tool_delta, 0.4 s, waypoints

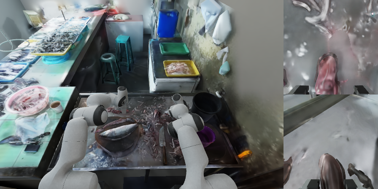R 438 1088 867, 42 83 37, 66 0 -75, 28. L -164 1068 797, 0 100 -1, 6 -1 -100, 53. Camera 1129, 1 73 68, 100 -1 0

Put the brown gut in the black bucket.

R500500501500500500503 L499504493501499500502
